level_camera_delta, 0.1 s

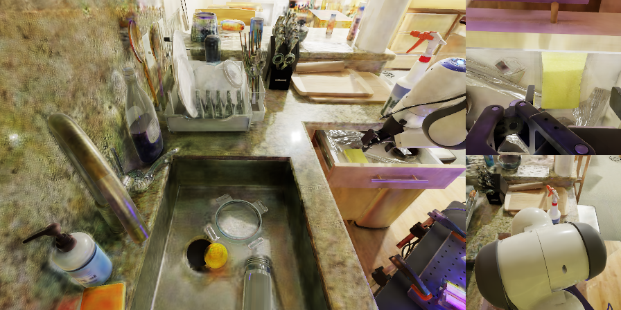R 515 517 595, 0 97 24, -100 0 -2, 80. Camera 662, 2 68 73, 100 -2 0

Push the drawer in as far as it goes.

R504498473501501500501
